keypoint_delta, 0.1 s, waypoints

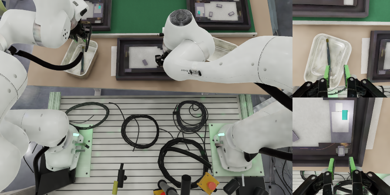R 105 901 438, 0 100 0, 100 0 6, 27. L -277 814 522, 0 99 17, 100 0 1, 27. Camera 973, 0 95 31, 100 0 0

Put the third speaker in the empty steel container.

R499517504497500499506500500 L500500500494500500503500500
